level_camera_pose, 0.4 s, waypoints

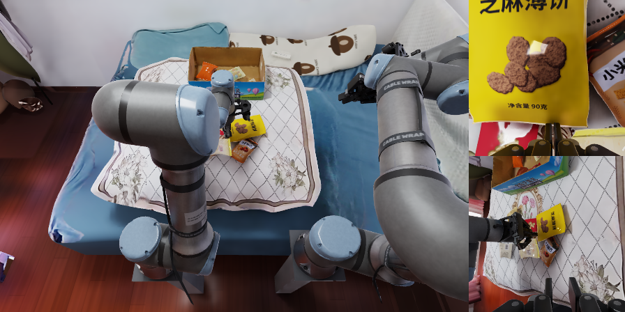R 321 602 579, -65 73 23, 75 66 1, 20. L -52 914 675, 0 100 0, 18 0 -98, 5. Camera 931, -2 85 53, 100 2 0
R580650395435573523575566501020 L487728419500600500518500402005

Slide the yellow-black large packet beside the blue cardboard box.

R580650395435572523574567501020 L495727419500600500518500402005
